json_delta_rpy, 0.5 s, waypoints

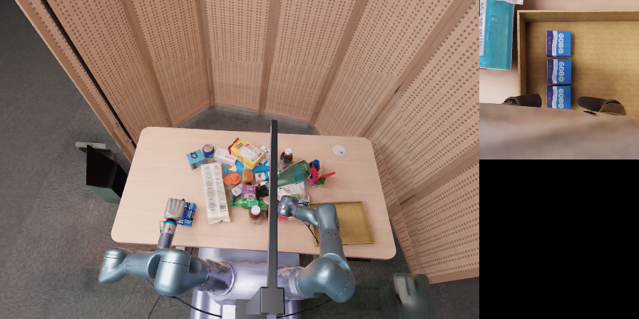R 312 -356 53, 35 4 -94, 12 -99 0, 43, tips -28 92 115, -46 131 134, -46 75 91, -54 66 72, -70 68 55. L 316 353 74, 21 -2 -98, 97 -10 21, 32, tips -5 93 118, 12 124 139, 18 75 88, 38 80 89, 57 85 83. Camera -96 35 1308, 51 3 -86, 7 -100 1

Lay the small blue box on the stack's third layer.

{"right": {"position": {"x": 0.7, "y": -1.2, "z": -35.7}, "rotation": {"roll": 0.1, "pitch": 0.0, "yaw": 0.2}, "grip": 0.50, "thumb": {"thumb_x": 0.2, "thumb_y": 0.4, "thumb_z": -0.5}, "index": {"index_x": 0.1, "index_y": -0.6, "index_z": 0.0}, "ring": {"ring_x": 0.1, "ring_y": 0.0, "ring_z": -0.1}}, "left": {"position": {"x": 1.2, "y": -4.0, "z": -27.2}, "rotation": {"roll": 0.0, "pitch": 0.1, "yaw": -0.1}, "grip": 0.12, "thumb": {"thumb_x": 0.1, "thumb_y": -0.4, "thumb_z": 0.6}, "index": {"index_x": 0.0, "index_y": 0.2, "index_z": 0.0}, "ring": {"ring_x": 0.0, "ring_y": 0.0, "ring_z": -0.1}, "little": {"little_x": 0.0, "little_y": 0.0, "little_z": 0.1}}}
